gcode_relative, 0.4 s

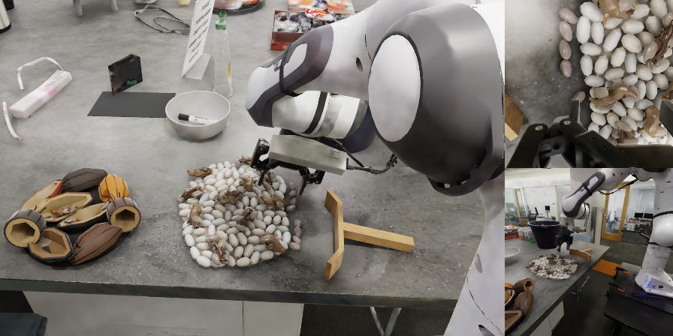R 558 134 82, 2 22 -98, 10 97 22, 82. Camera -124 199 717, 76 -1 -65, 0 -100 1

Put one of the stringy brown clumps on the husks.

G91 G1 X0.1 Y-0.3 Z-0.9 A-0.2 B0.1 C0.0 S82.2
